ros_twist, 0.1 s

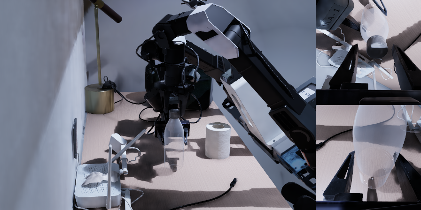R 303 123 91, 12 97 -20, 99 -12 0, 57. L 305 131 194, 0 1 -100, -64 77 1, 49. Camera 596 1406 632, -18 -93 -31, -98 19 0

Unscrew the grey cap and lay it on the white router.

right_twist: {linear: {x: 0.000, y: 0.000, z: 0.000}, angular: {x: 0.00, y: 0.00, z: 0.00}}
right_gripper: {position: 0.017}
left_twist: {linear: {x: 0.001, y: 0.002, z: -0.009}, angular: {x: -0.01, y: 0.03, z: 0.00}}
left_gripper: {position: 0.007}
